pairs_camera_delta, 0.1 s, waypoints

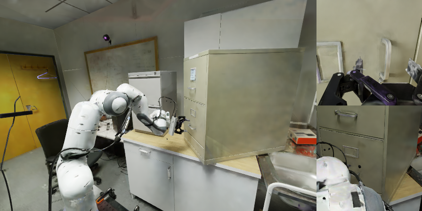R 244 165 1009, 97 15 21, -19 97 18, 81. Camera 638, -5 -97 -23

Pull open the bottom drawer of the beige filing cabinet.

position x=+14 y=+5 z=+9 rotation rx=+0.1 ry=-0.7 rz=+1.4 grip=-44
